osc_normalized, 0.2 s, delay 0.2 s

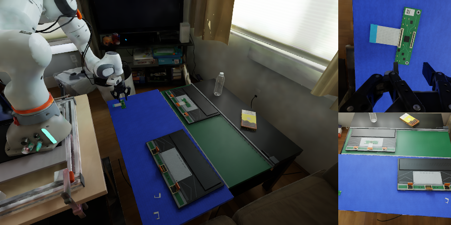R 344 429 85, 1 -2 -100, 100 9 1, 46. Camera 236 -642 856, 30 69 -66, 92 -40 0

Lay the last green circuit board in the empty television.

[0.001, 0.000, -0.055, 0.001, 0.003, -0.057, -0.03]
